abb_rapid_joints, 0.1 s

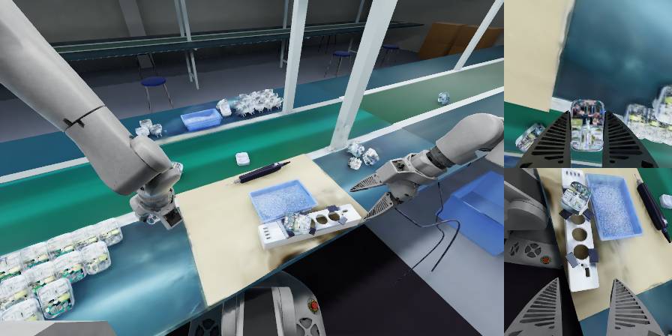R joints -71 -78 -7 -102 6 1 70, 314 -337 102, 18 37 -91, 96 12 24, 91. L joints -51 28 162 -138 -18 60 -28, 293 338 87, 34 40 -85, -75 66 0, 59. Base. Camera -108 23 631, 75 -1 -66, -1 -100 0
T_ROB_R: MoveAbsJ [-70.5,-77.9,-7.1,-101.8,5.8,0.9,70.3], vmax, fine, tool0;
T_ROB_R: g_MoveTo 90.6;
T_ROB_L: MoveAbsJ [-51.3,28.0,161.9,-138.3,-17.6,59.7,-28.2], vmax, fine, tool0;
T_ROB_L: g_MoveTo 59.2;
Set_base [0.0,0.0,0.0];

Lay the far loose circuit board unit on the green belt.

T_ROB_R: g_MoveTo 91.6;
T_ROB_L: MoveAbsJ [-52.2,28.0,162.0,-138.7,-17.7,59.5,-28.4], vmax, fine, tool0;
T_ROB_L: g_MoveTo 18.3;
Set_base [-0.2,0.1,0.0];
